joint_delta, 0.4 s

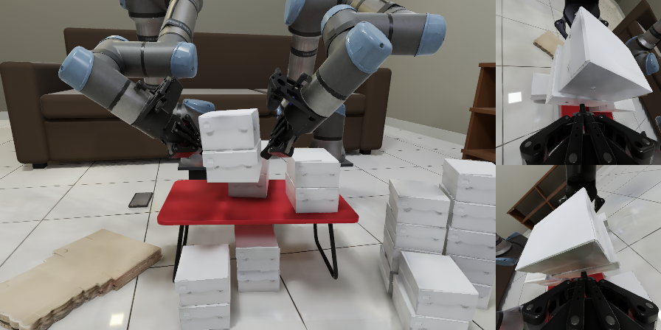R joints -95 -107 -106 -80 139 -81, 481 -224 386, -19 77 -61, 85 -19 -50, 0. L joints -97 -121 -77 -104 60 94, 512 -88 389, -52 -44 -73, -85 18 50, 1. Camera 1203 -216 569, -95 12 -28, 12 99 1

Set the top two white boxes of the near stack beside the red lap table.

R494446548490496480499 L495456541510492486499
